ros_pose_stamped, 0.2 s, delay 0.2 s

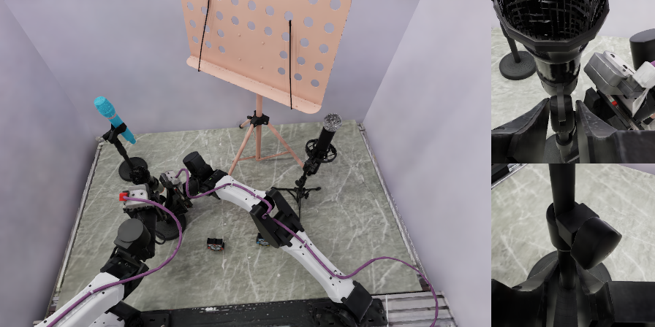R 321 232 76, -55 82 -13, 83 55 -4, 16. L 324 240 206, 99 9 -5, 9 -100 3, 26. Camera -84 -25 924, 57 -2 -82, -6 -100 -2
right_pose: {position: {x: 0.3212, y: 0.2317, z: 0.0760}, orientation: {x: -0.366, y: -0.656, z: -0.300, w: 0.588}}
right_gripper: {position: 0.0157}
left_pose: {position: {x: 0.3238, y: 0.2401, z: 0.2059}, orientation: {x: -0.724, y: -0.043, z: -0.688, w: 0.023}}
left_gripper: {position: 0.0264}

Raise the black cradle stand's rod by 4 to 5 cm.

right_pose: {position: {x: 0.3195, y: 0.2275, z: 0.0463}, orientation: {x: -0.403, y: -0.649, z: -0.276, w: 0.584}}
right_gripper: {position: 0.0000}
left_pose: {position: {x: 0.3266, y: 0.2401, z: 0.2382}, orientation: {x: -0.686, y: -0.064, z: -0.725, w: 0.000}}
left_gripper: {position: 0.0000}
